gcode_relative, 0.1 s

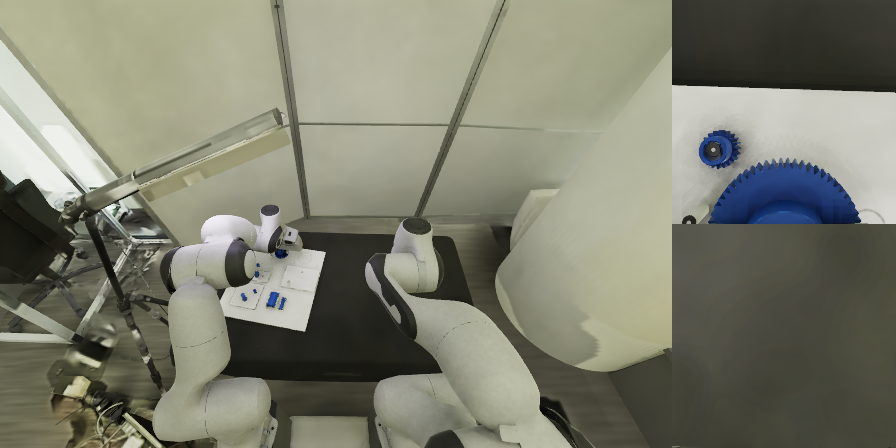R 332 -240 307, 1 0 -100, 2 -100 0, 78. L 643 199 67, 6 1 -100, -18 -98 -2, 33. Camera -121 -32 1116, 66 -2 -75, -3 -100 0

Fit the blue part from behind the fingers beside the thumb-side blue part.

T1 G91 G1 X0.0 Y0.0 Z0.0 A0.0 B0.0 C0.0 S78.0
T2 G91 G1 X-0.8 Y10.3 Z-0.8 A0.0 B0.0 C0.0 S13.1
